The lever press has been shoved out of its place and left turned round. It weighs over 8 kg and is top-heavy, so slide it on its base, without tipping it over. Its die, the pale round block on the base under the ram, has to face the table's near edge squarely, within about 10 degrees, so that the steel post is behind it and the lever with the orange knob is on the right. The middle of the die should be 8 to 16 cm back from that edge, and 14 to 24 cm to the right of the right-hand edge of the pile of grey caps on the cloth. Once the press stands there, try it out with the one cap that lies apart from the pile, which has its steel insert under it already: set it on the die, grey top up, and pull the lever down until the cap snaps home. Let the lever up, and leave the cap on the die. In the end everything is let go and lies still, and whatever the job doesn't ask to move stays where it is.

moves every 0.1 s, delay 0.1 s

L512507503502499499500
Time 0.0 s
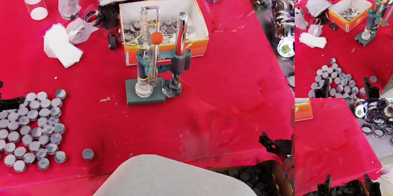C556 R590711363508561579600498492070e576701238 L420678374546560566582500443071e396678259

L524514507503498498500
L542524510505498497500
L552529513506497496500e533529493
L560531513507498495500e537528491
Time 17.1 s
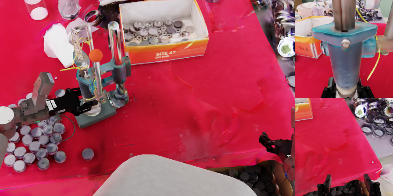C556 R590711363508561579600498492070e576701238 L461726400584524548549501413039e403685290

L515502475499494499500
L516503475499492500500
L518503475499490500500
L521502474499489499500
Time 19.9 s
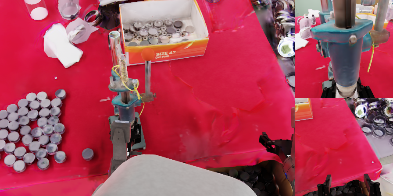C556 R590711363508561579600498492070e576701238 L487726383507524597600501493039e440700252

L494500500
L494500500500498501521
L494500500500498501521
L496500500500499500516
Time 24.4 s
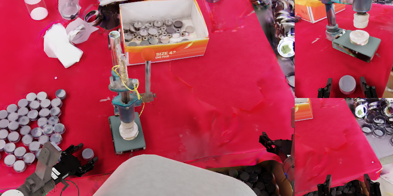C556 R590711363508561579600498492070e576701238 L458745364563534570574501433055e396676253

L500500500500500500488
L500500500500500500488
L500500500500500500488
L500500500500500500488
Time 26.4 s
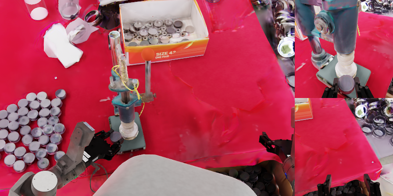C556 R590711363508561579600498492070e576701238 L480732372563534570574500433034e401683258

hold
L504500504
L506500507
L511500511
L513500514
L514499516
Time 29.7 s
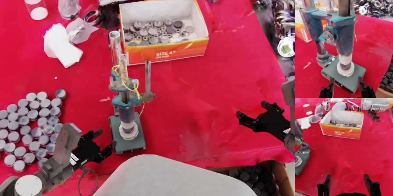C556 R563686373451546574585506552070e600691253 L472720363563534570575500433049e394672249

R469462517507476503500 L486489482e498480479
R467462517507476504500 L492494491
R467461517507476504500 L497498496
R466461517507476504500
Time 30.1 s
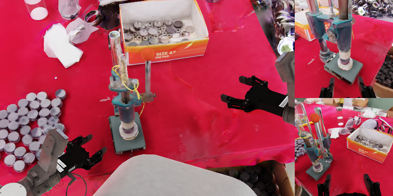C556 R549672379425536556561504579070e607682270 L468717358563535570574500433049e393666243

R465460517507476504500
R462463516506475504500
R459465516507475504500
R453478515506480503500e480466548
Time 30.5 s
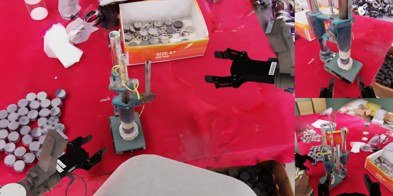C556 R531657385407526525525497597070e602671292 L468717358563535570574500433049e393666243

R449489513504484503500e478470539
R460502509502491500500
R469504506
R484503503
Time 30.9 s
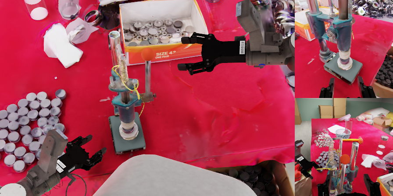C556 R517656389404524516515495599070e597664302 L468717358563535570574500433049e393666243

R494501500e501497501
Re504497500
hold
hold
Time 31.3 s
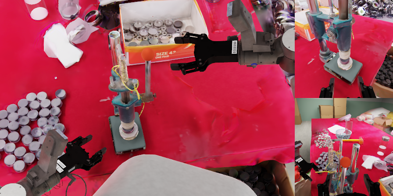C556 R516656389404524515514495599070e596664303 L468717358563535570574500433049e393666243

hold
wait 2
R493502501500500500483
R486504502499500500483
R475507502499500501489
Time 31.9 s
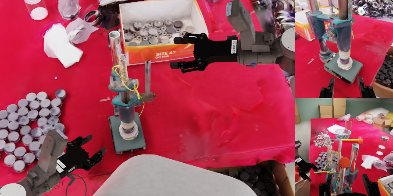C556 R513657390404524516515495599055e594664304 L468717358563535570574500433049e393666243

R469508502
R466510501e489497507
R466510502e489495508
R474509502
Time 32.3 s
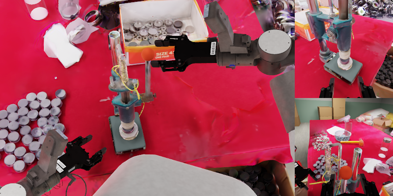C556 R501661392404523516516495599054e590664306 L468717358563535570574500433049e393666243

R479505500
R489502500
R495501499
hold
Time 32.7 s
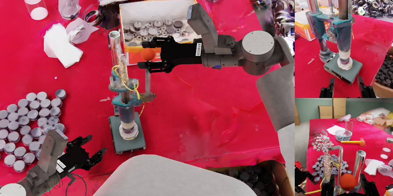C556 R497662392404523516515495599054e588664307 L468717358563535570574500433049e393666243

hold
R499500500500499500476
R499500500500499500476
R499500499500500500484
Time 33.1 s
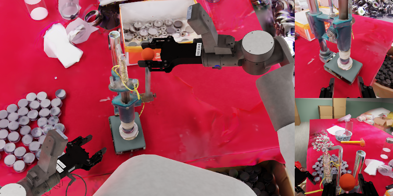C556 R497662392404523515514495599033e588664307 L468717358563535570574500433049e393666243

hold
hold
hold
hold
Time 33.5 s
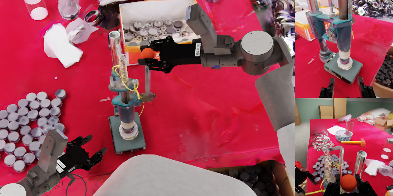C556 R496662391404524516515494599031e590665305 L468717358563535570574500433049e393666243

R503500491506499499500
R505500480512497498500
R509504462520494497500
R511508451525493496500
R511517446527492496500
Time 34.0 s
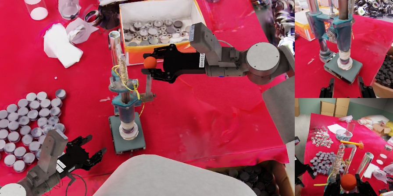C556 R500663378404524517507463593031e598670296 L468717358563535570574500433049e393666243

R511523445527491496500
R510531448525491496500
R508536452524492496500
R506539460521493496500
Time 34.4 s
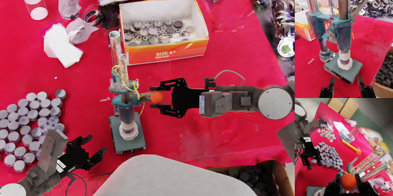C556 R504671362404523517497433574031e607675284 L468717358563535570574500433049e393666243

R505539465518494496500
R503536473515495497500
R502534478512495497500
R501529483510495498500
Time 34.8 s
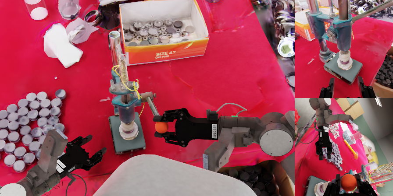C556 R506684352404523517489417555032e611678273 L468717358563535570574500433049e393666243

R501527486509496498500
R501523489508497498500
R501520491506498498500
R500517492504498498500
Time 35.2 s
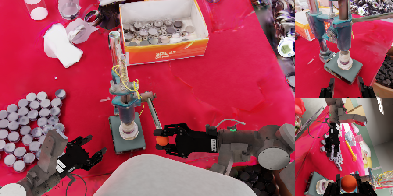C556 R506691349404523517486410542031e610680269 L468717358563535570574500433049e393666243

R500517492503498498500
R500514493
R500512494
R500511494498498498500
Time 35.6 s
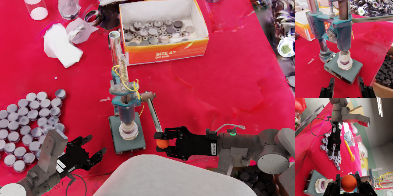C556 R506692349404522517486409539031e610681268 L468717358563535570574500433049e393666243

R500511494498498498500
R500511495499498498500
R500511495499499497500
R500510495499499497500
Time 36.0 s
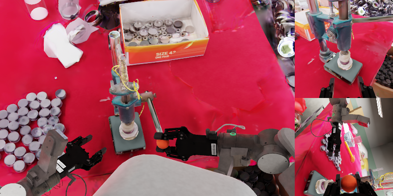C556 R506692349404522516486409539031e610681268 L468717358563535570574500433049e393666243

R500510495499499497500
R500510495499499498500
R500510495499499498500
R499497499492500499500
R498484503485502499500
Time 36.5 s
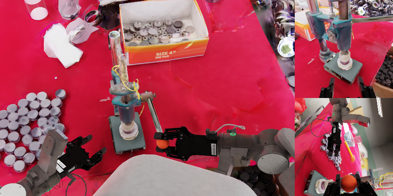C556 R506691349404522516487411544031e610680270 L468717358563535570574500433049e393666243

R496468512481504500500
R494458520478505502500
R491456528477505503500
R490457534476505503500
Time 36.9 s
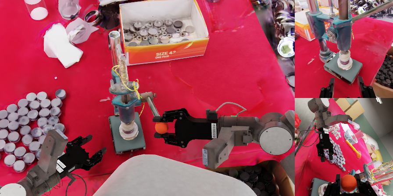C556 R504675358404524515495434575031e608675281 L468717358563535570574500433049e393666243

R489462541475506503500
R488466545474506504500
R487475545475506504500
R487481545476506503500
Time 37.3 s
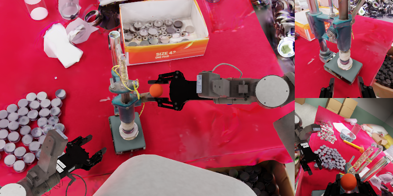C556 R500664377404524516507466594031e599670295 L468717358563535570574500433049e393666243

R488488539479505503500
R489492534482504503500
R491496523487502502500
R493498516491501501500
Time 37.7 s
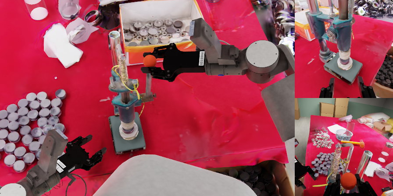C556 R498662389404524516514488598031e592666304 L468717358563535570574500433049e393666243

R496498506495500501500
R497498500
R498499498
R498499498
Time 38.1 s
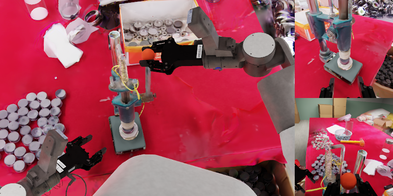C556 R497662391404524516515492599031e590664306 L468717358563535570574500433049e393666243

R498498497
R498498497
R498499497
R498499498
R499499499500500500522
R500500500500500500522
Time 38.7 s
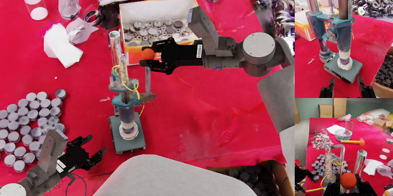C556 R497662391404524516514492599038e590664306 L468717358563535570574500433049e393666243

R512498500500500500514
R524496499
R541494499
R551494497
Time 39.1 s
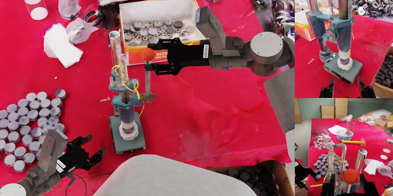C556 R504660388404523514513492599052e594663304 L468717358563535570574500433049e393666243

R556503497e533494483
R554512496e531494481
R543518498
R533516499
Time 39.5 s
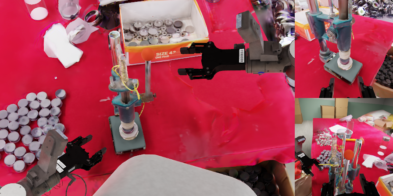C556 R524661386404523515513492599052e604662299 L468717358563535570574500433049e393666243

R517510500
R508505502
R503502502
R503502502
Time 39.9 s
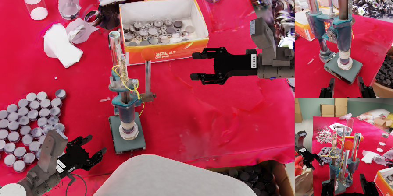C556 R528664385404524515514492599052e606662296 L468717358563535570574500433049e393666243

R503501502
R502501502
R501501502
hold
hold
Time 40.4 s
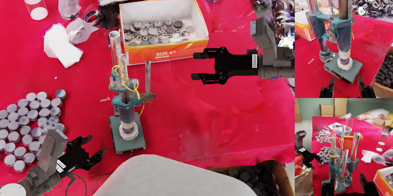C556 R528664386404524516514492599052e606662296 L468717358563535570574500433049e393666243

hold
hold
hold
hold
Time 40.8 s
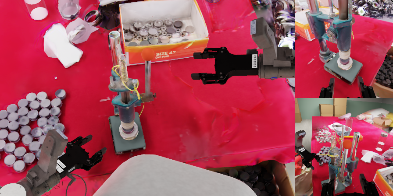C556 R528664386404524516514492599052e606662296 L468717358563535570574500433049e393666243

hold
hold
hold
hold
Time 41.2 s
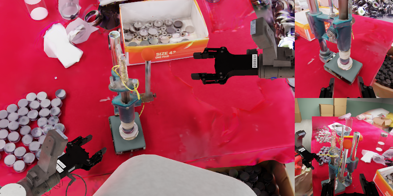C556 R528664386404524516514492599052e606662296 L468717358563535570574500433049e393666243

hold
hold
hold
hold
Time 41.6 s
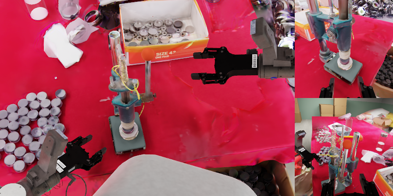C556 R528664386404524516514492599052e606662296 L468717358563535570574500433049e393666243

done
